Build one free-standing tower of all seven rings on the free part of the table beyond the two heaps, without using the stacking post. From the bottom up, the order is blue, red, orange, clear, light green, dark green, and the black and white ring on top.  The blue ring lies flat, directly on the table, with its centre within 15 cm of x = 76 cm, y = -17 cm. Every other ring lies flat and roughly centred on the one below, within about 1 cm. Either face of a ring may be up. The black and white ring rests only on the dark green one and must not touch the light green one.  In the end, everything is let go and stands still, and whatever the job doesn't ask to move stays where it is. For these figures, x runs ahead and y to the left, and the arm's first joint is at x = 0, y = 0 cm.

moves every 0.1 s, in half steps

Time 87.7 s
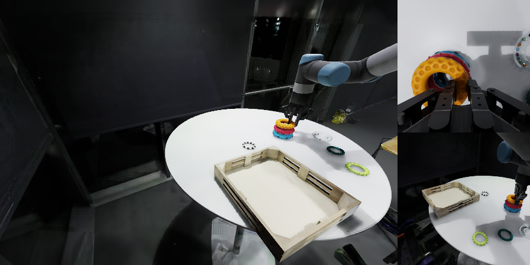C530 R616593425500600500591500458015

R502506498
R502504498500500500515
R500502498500500500515
R500498500500500500523
R500496500500500500523
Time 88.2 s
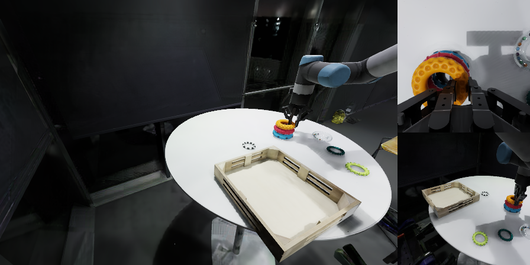C530 R616594425500600500591500458022

R500488500500500500522
R500480500500500500508
R500468500
R498456502
R501448504
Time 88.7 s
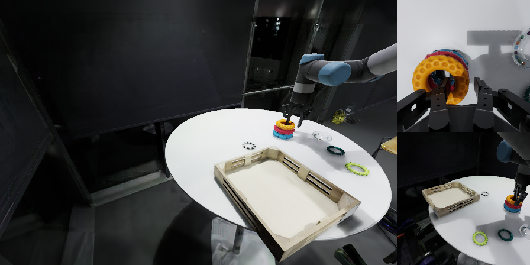C530 R616592424500600499591499458038

R503444504
R508444500
R512446500
R514452497
R514458497
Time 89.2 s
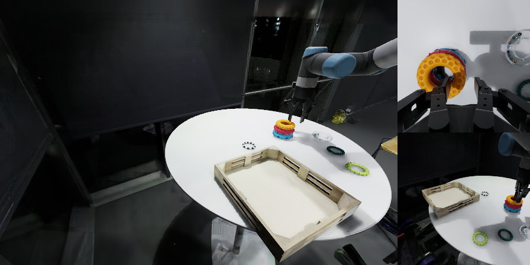C530 R618586424500600499591499458038

R510466500
R508474500
R506480499
R502484500
R502488500
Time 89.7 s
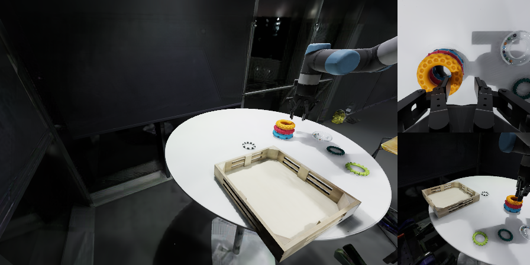C530 R619584423500600499591499458038

R500490500
R500490500
R500490500
R500492500
R500496500
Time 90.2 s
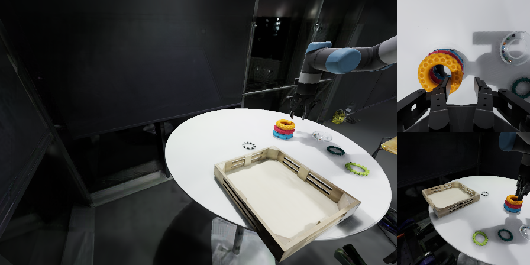C530 R619582423500600499591500458038

hold
hold
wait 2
R549518500
R653556489
R752590466
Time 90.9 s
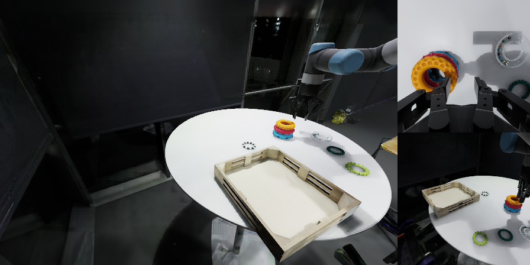C530 R626584423500600499591500458038

R728580467
R720576456
R648552465
R593532475
R550518485
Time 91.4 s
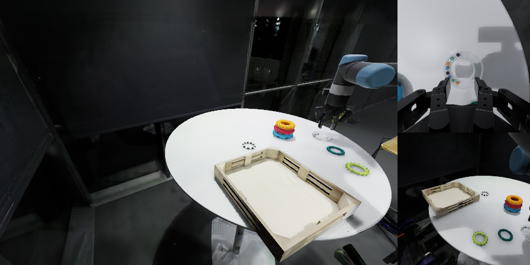C530 R654595418500600499591500458038

R525508493
R511504496
R504502499
R502500500
hold
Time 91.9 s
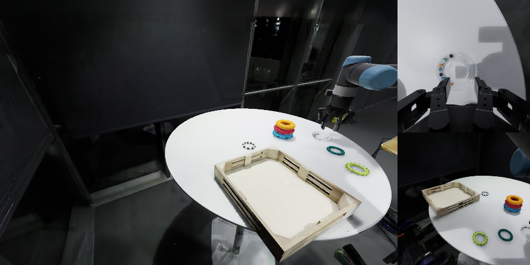C530 R657595417500600500591500458038

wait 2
R504504499
R510508498
R520514496
R525520495
R527528494
R525536495
R520542496
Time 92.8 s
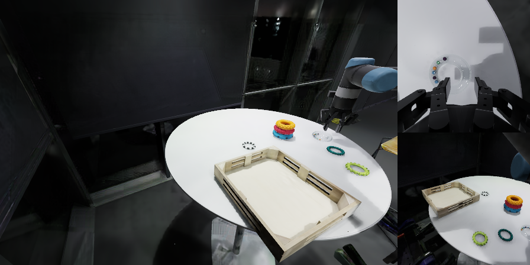C530 R660597417500600500591500458038

R514546497
R508548498
R504550497
R502548498
R500544498
